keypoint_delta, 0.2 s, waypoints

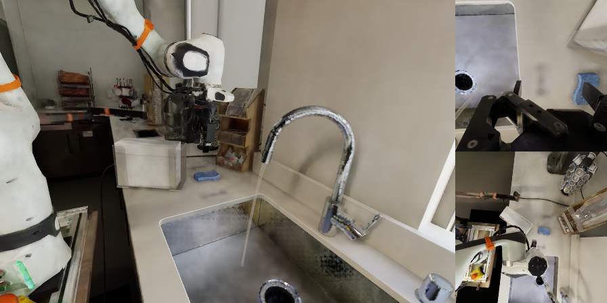R -80 218 688, -7 100 1, -44 -5 90, 88. Camera 422, 2 31 95, 100 -6 0

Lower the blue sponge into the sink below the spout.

R511543580508502506507500505
